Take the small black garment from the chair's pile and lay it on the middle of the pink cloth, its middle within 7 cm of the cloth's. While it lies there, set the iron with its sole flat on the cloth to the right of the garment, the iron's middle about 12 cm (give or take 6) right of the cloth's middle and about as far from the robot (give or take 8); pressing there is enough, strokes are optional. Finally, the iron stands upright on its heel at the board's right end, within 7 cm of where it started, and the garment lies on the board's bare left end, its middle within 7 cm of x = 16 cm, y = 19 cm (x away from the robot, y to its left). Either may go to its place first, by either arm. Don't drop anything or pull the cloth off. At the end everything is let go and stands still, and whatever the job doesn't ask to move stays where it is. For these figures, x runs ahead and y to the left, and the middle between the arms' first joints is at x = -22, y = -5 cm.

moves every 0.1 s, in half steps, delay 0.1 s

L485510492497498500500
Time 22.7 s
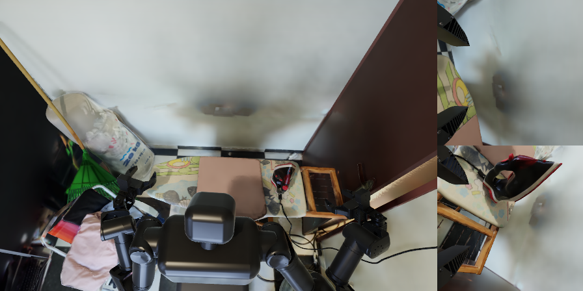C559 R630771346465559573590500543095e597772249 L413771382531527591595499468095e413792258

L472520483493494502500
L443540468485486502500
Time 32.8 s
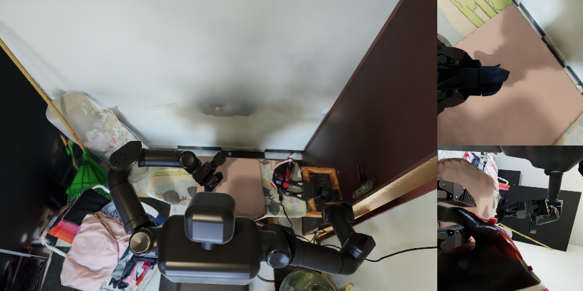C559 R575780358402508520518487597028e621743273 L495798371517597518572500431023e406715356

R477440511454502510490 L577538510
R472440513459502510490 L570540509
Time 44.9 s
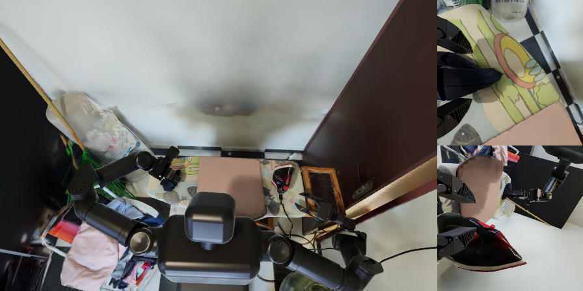C559 R593781343413504549545466583043e617741256 L437808385512597521586500449081e371722329

R500506497 L487434494501500501509
R501504499 L479428484
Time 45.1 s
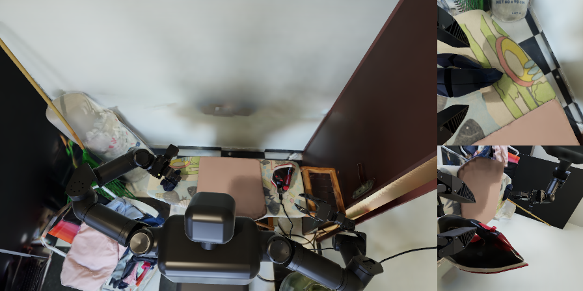C559 R593781343413504549545467583043e617741256 L437803384512597520586500449093e370720327

L473428479
L467430474
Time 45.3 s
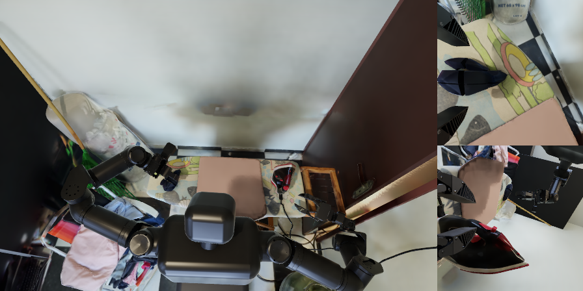C559 R593782342413504549545467583043e617741256 L434795381512597520586500449095e368718324

L473448479
L482466490
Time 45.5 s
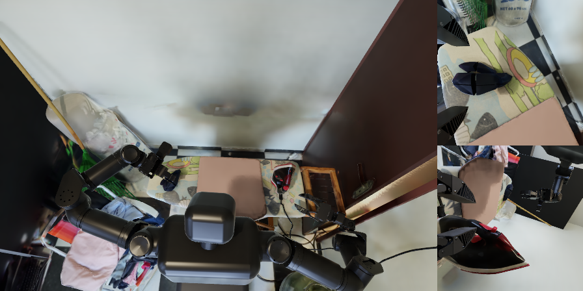C559 R593782342413504549545467583043e617741256 L431789379512597520586500449095e367717321

L491486495
L499496499
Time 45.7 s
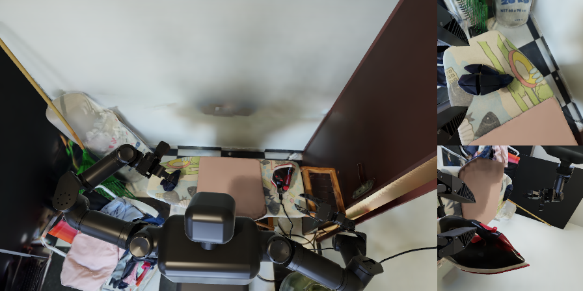C559 R593782342413504548545467583043e617741256 L430786378512597521586501449095e366717319

hold
hold
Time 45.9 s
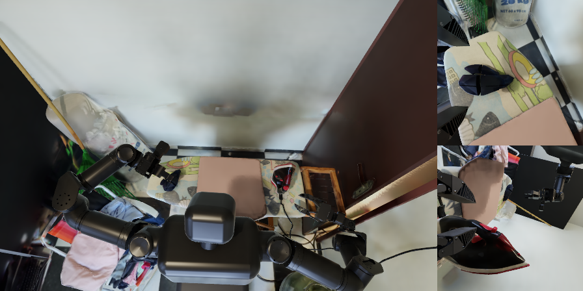C559 R593782342413505548545467583043e617741256 L429786378512597521586501449095e366717319

hold
hold
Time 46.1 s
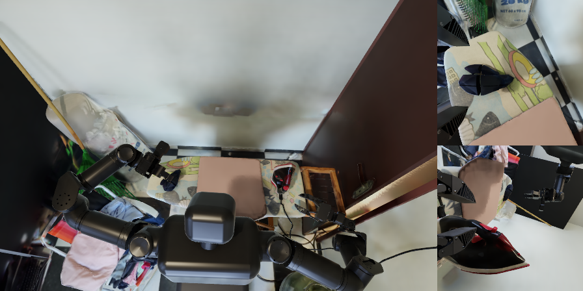C559 R593782342413505548545467583043e617741256 L430786378512597521586501449095e366717319

hold
hold
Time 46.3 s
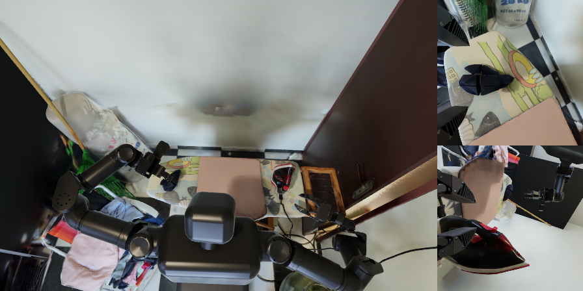C559 R593782342413504549545467583043e617741256 L430786378512597521586501449095e366717319

hold
hold
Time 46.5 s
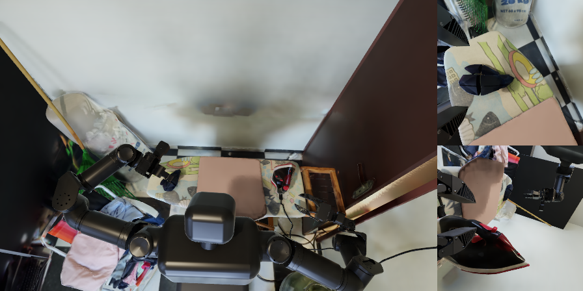C559 R593782342413504549545467583043e617741256 L429786378512597521586501449095e366717319

hold
hold
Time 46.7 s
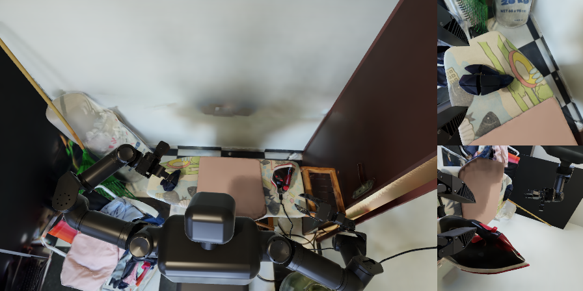C559 R593782342413504549545467583043e617741256 L429786378512597521586501449095e366717319

hold
hold
